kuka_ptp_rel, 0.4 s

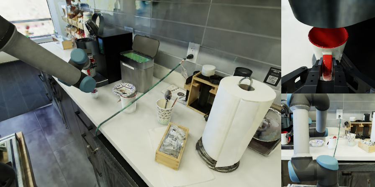R joints -172 -64 113 -179 -49 -36, 595 380 127, 40 71 -58, 87 -50 -2, 17. Camera 225 -577 555, 55 63 -55, 75 -66 1

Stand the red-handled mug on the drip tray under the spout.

PTP_REL {A1 0.08, A2 0.40, A3 -0.08, A4 -0.37, A5 -0.05, A6 0.08}
GRIP(0.0)
